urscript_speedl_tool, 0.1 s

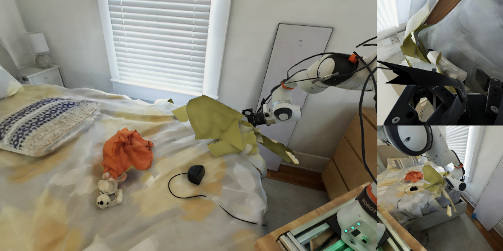R 336 667 1046, -83 44 34, 24 83 -50, 75. Camera 712, 2 56 83, 100 -4 0

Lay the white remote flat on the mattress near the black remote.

speedl(in_tool([-0.022, 0.009, 0.012, 0.00, -0.02, -0.21]), a=5)
rq_move(37)
